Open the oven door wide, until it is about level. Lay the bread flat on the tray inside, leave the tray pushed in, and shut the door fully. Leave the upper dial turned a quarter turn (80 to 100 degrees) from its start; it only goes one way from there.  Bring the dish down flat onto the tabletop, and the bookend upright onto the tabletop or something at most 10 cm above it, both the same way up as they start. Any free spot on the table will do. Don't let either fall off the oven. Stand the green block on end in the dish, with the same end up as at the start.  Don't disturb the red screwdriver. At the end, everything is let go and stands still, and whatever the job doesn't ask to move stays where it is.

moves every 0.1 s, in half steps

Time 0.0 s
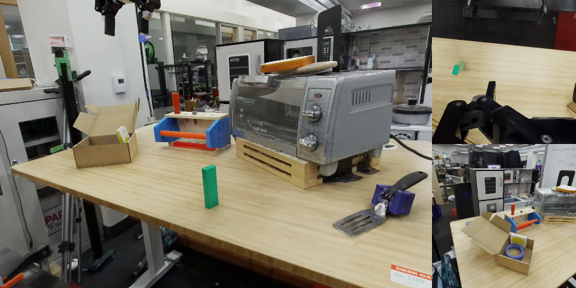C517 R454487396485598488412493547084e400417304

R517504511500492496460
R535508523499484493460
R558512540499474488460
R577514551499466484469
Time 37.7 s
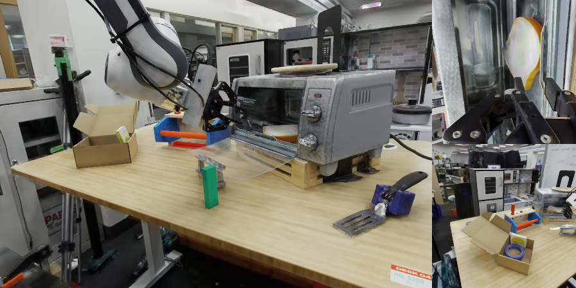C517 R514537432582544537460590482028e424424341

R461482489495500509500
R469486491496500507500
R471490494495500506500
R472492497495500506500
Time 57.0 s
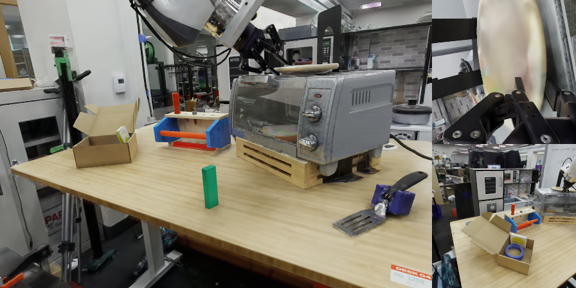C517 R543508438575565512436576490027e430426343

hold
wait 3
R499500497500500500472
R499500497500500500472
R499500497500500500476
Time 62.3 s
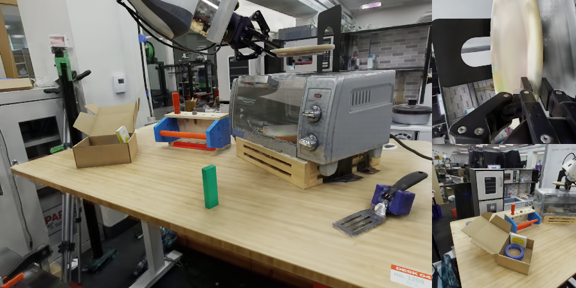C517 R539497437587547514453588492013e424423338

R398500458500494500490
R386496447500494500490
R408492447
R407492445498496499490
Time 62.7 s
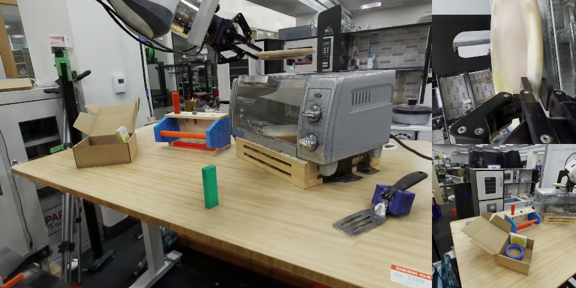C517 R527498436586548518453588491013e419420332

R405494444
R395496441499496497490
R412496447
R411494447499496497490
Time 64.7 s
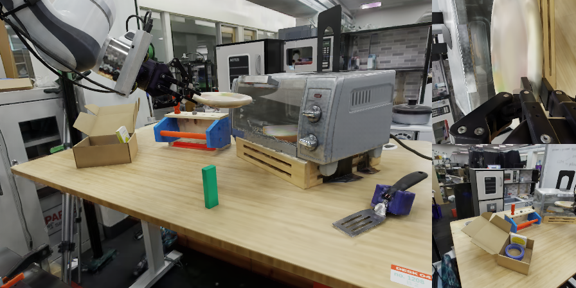C517 R486523422583551525451586486013e407417319

R486582502
R487588504
R489570503
R490574506498500499490
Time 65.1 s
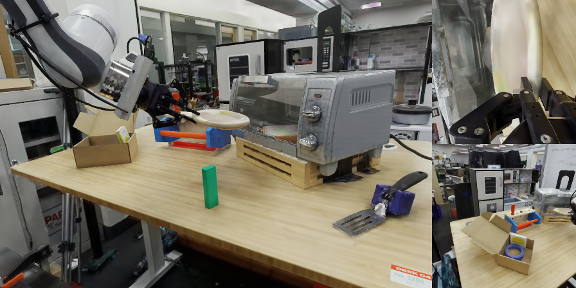C517 R484534422582552524450586486013e410418326

R491578509
R488588510497500501490
R489570508
R490576511
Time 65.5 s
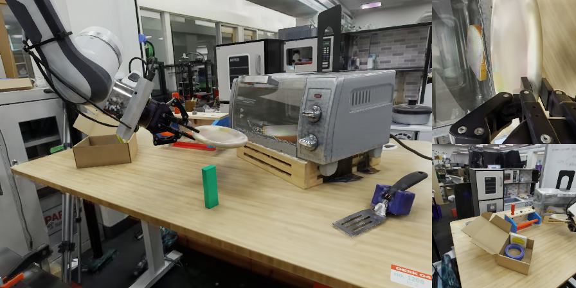C517 R483546423581553524449585485013e414421337

R492576511
R493580510500500500490
R494568508
R499558506
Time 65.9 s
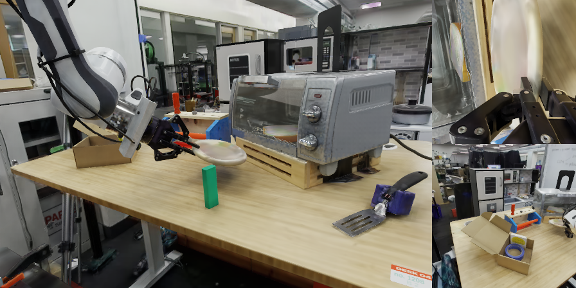C517 R482557424581554523448584485013e418424345

R503546506
R505540507
R504534505
R505528503
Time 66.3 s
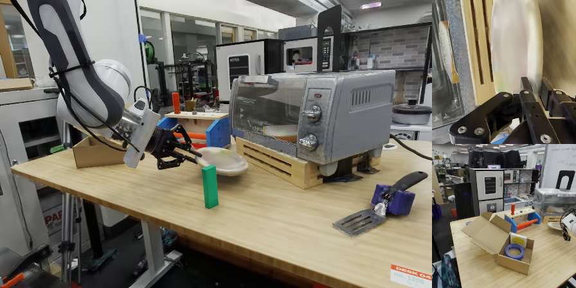C517 R483563425581554524448584485013e420427351

R502522501
R501520498
R501518498
R500518496
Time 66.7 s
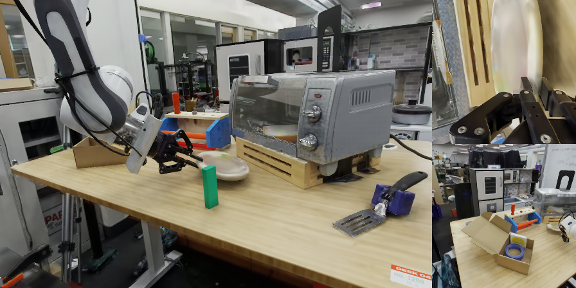C517 R483566426581554524448584485013e421429354

R500518496
R500512496
R500506496
R498502495
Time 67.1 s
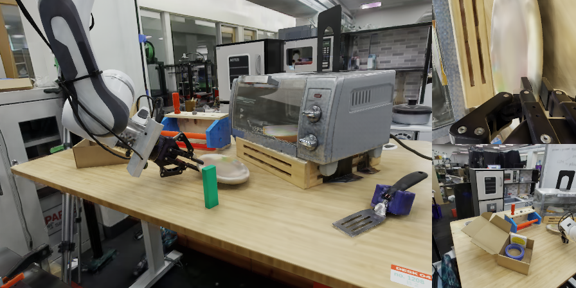C517 R484568426581554523448584485013e422430356

R498498495
R498498495
R497498494
R497500494
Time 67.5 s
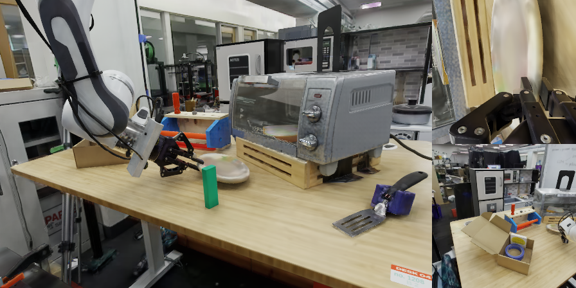C517 R484568426581553524449585485013e422431356

R497500494
R499500493
R501500494
R500498496
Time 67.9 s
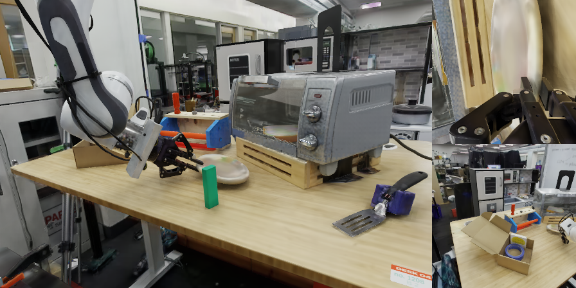C517 R484569426581553523449585485013e422431356

hold
hold
hold
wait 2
R500496500500500500514
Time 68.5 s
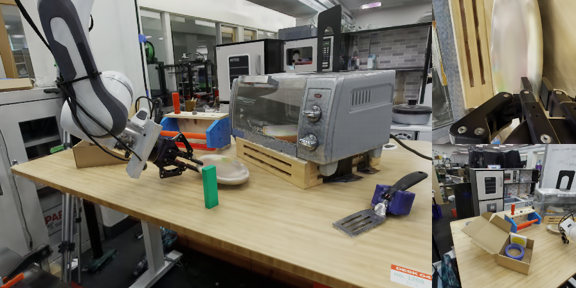C517 R483569425581553523449585485013e422431356

R500496500500500500514
R500496500500500500513
R500498500500500500505
hold
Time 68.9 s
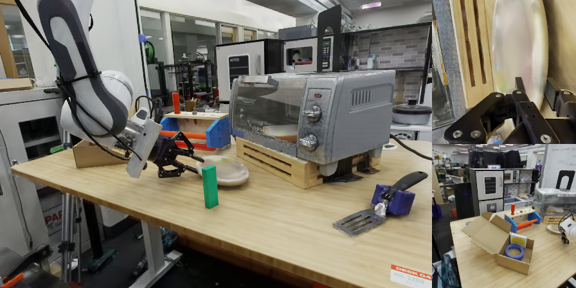C517 R484568426581553524449585485026e422430355

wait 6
R482498495
R465496489
R448494484
R438490481
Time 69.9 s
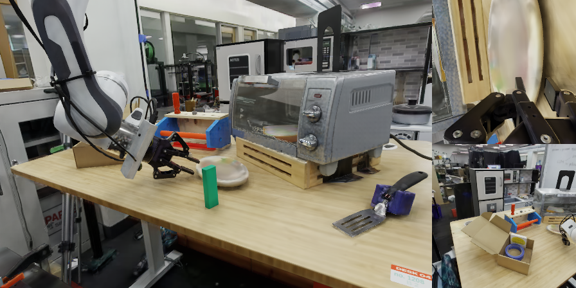C517 R479568425581554525449584484026e420429354

R440458480
R448428482
R465390480503506504500
R479364475502508505500
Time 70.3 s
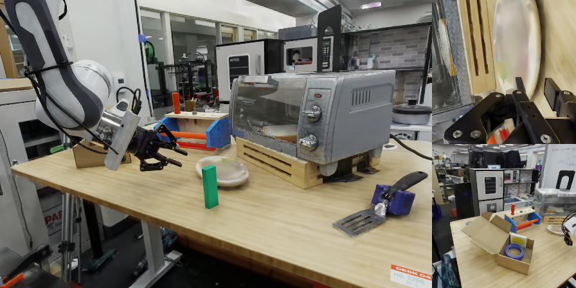C517 R473562423581553524449585486026e416426349

R493376465509516518500
R503398454513522527500
R514428447517528536500
R522448446517530541500
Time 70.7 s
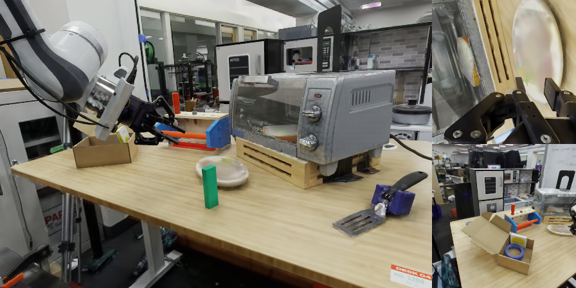C517 R474545419579558520441581497026e410419330

R522458449519530541500
R521462452521530542500
R519470451523530542500
R519474451523528542500
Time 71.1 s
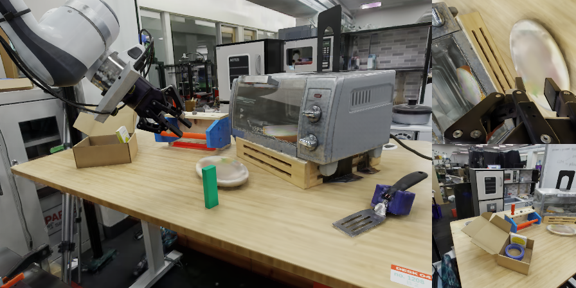C517 R478539410568572513427565518026e407417317

R517484446524528540500
R516490443524528540500
R515498440524530540500
R515502440524530540500
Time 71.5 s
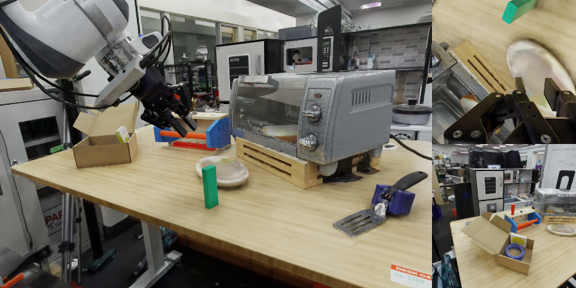C517 R482538400555583512421548538026e406417309

R517504441524528540500
R518504439525528538500
R520502440527528539500
R517500446526526536500
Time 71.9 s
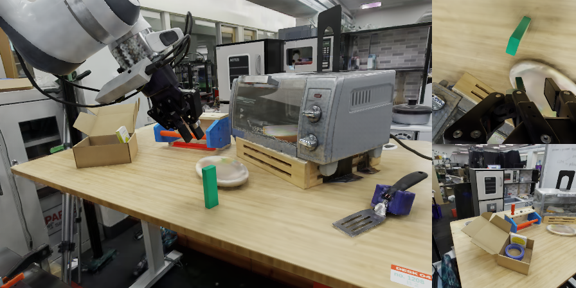C517 R485539391543590512421530553026e406417302

R510498464520520526500
R507498474517516523500
R503498481517514520500
R507500483515512519500
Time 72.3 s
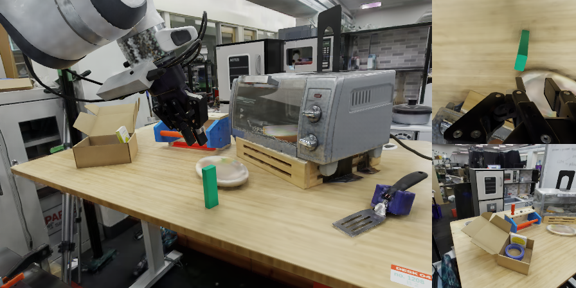C517 R486540384533593516425516564026e406418296

R508498484513510518500
R507496490512508515500
R506496492511508513500
R506496492510508512500
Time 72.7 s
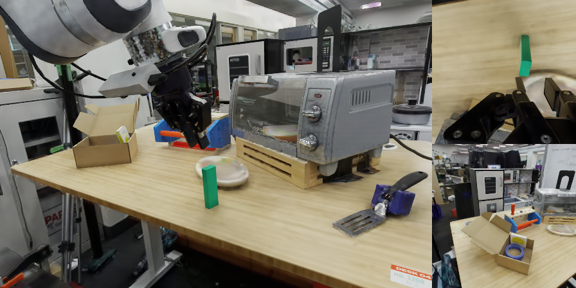C517 R487540381528594519428508568026e407419293

R507496490509508514500
R508496489509506514500e518510471
R508496493506504510500
R505496498505502507500
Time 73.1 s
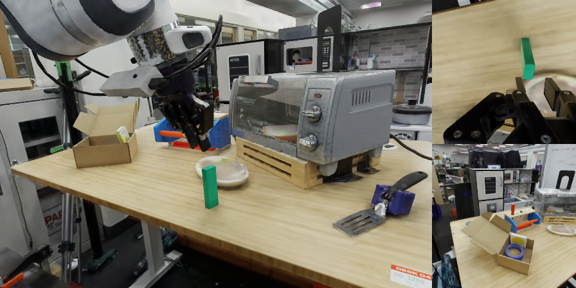C517 R488540379524595521430502572026e407420290

R504494502502500505500
R503496504
R505496503
R505496503
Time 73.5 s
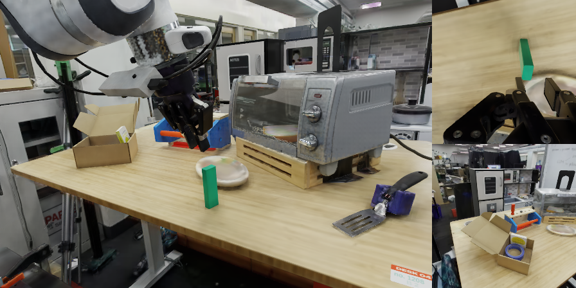C517 R488541379524595521430501572026e408420289

R508494502
R508494502
R508494502
R506496501
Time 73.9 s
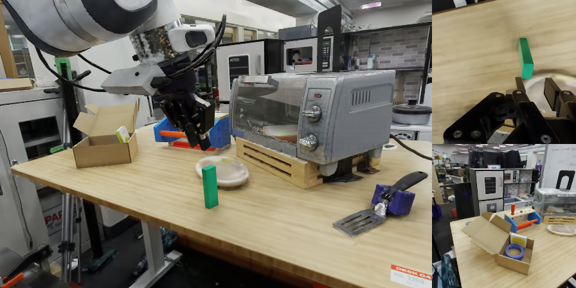C517 R488540379522595522430500571026e408421288

R504498502
hold
hold
hold
hold
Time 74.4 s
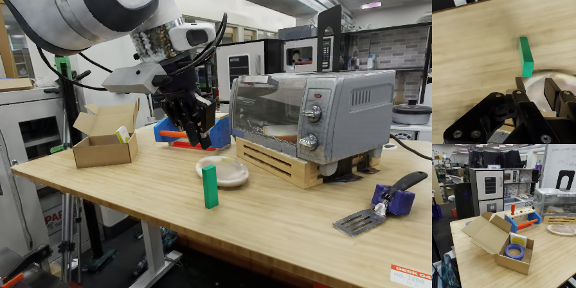C517 R488539379522595522430500571026e409421289

R502522501500502500518
R503540504500504500518
R505558507500506500515
R507570513501506498506
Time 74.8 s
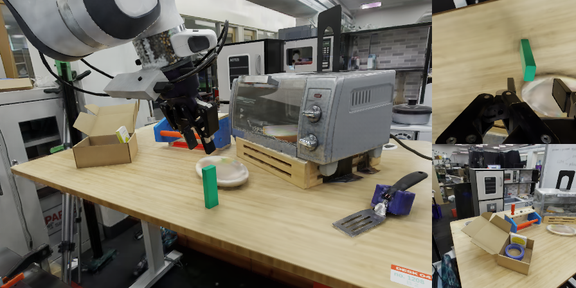C517 R489543379522595521430500572045e410420292

R506560514
R506556514
R509550514
R511544513
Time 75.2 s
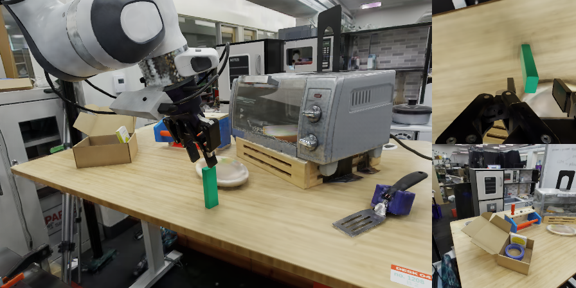C517 R489550380522595521431500572045e414418301

R511536513
R512530511
R512526511
R512526511
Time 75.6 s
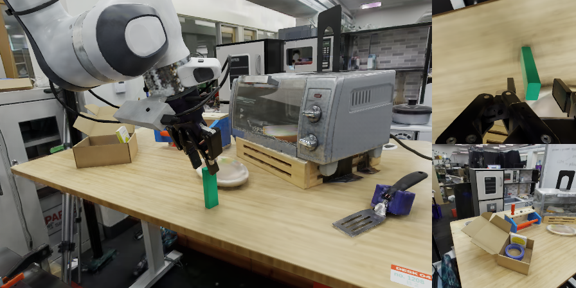C517 R490554381522595521432500573045e417418306

R512526511
R511526508
R511522508
R511518506
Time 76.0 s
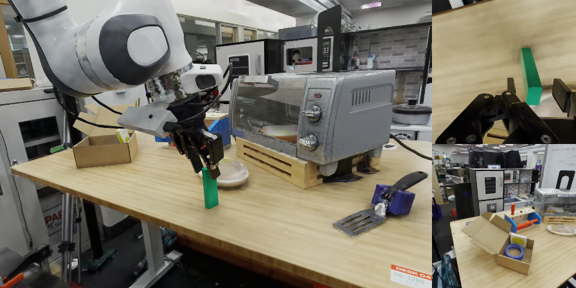C517 R490556382522595521432500573045e419418310

R509512505
R509508505
R507506504
R507504504
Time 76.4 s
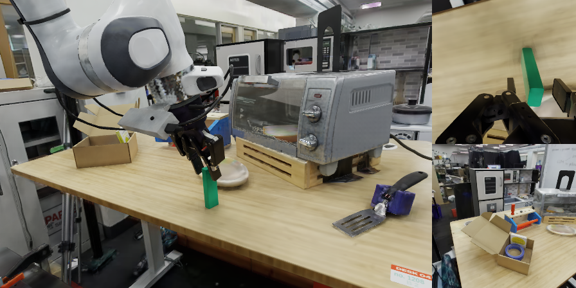C517 R491557382522595520432500573045e419418312

R505504503
R504506502
R502506501
R500504500
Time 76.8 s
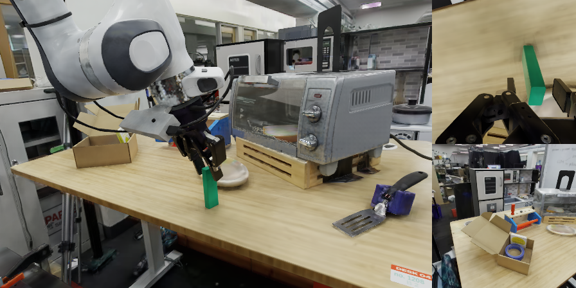C517 R492558382523595521432500573045e420418313

hold
hold
hold
hold
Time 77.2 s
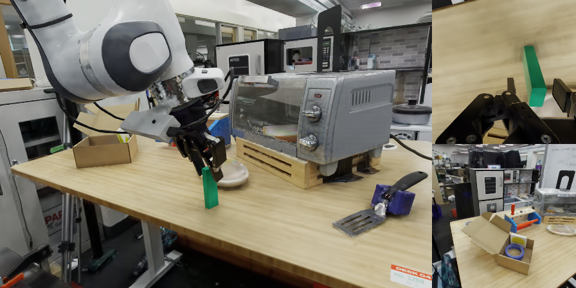C517 R492558382523595521432501573045e420418314

R498498499502500501460
R498498499502500501460
R498498499502500501460
R497498501502500501468
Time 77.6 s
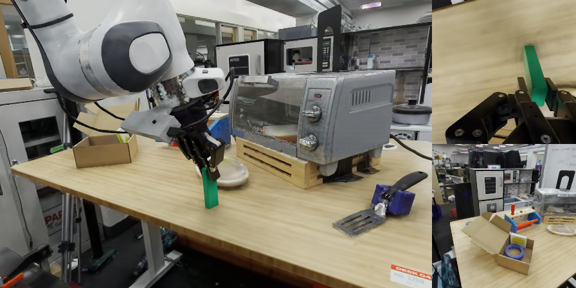C517 R492558382523595521432500574018e420418314

R497498501500498500478
R496498500500498500484
R496498500500500500484
R496498500500500500484
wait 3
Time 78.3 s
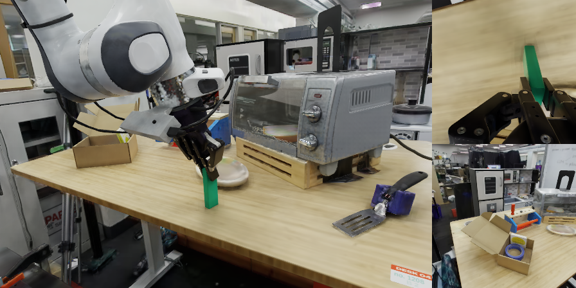C517 R492558382523595521432500573015e420418314

hold
hold
hold
hold
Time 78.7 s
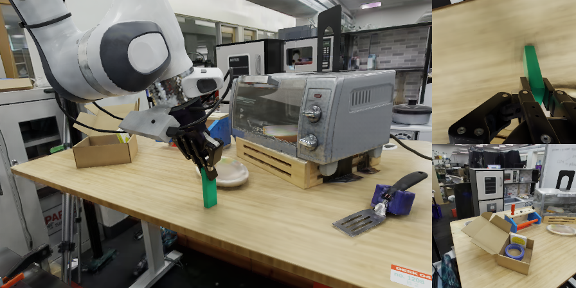C517 R491558382523595522431500573015e420418313

hold
R501474498
R500450500
R504420518
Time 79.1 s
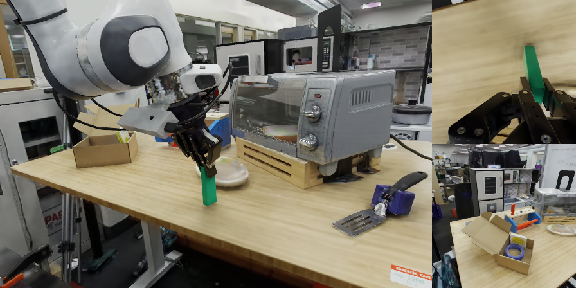C517 R491555382523595521432500573015e418418310

R508398536501504503490
R512420563502506501490
R515450580499508502490
R512486594498510504490
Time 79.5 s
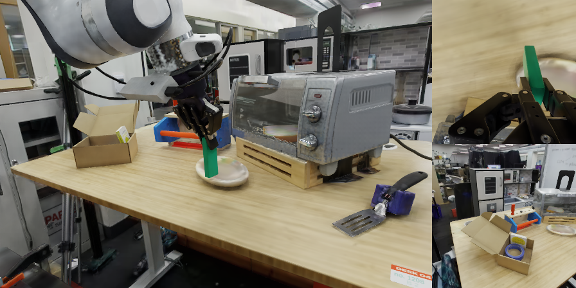C517 R493542390525594523433499575015e415418303

R509506574495508504490
R514518582494510503490
R518524586492510503490
R522524600495512502490
